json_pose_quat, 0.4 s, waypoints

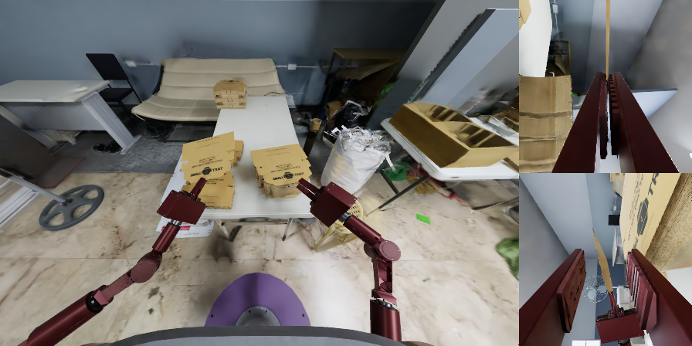R 494 -162 193, 74 67 0, 1 0 -100, 28. L 525 220 170, 87 -42 28, -21 20 96, 1. Camera 186 -2 637, 63 -1 -77, 0 -100 1
{"right": {"position": [0.494, -0.162, 0.193], "rotation": [0.645, -0.646, 0.285, -0.290], "gripper": 0.028}, "left": {"position": [0.525, 0.220, 0.170], "rotation": [0.696, 0.494, 0.344, 0.392], "gripper": 0.001}}

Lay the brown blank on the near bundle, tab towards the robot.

{"left": {"position": [0.469, 0.264, 0.092], "rotation": [0.634, 0.634, 0.312, 0.315], "gripper": 0.000}}
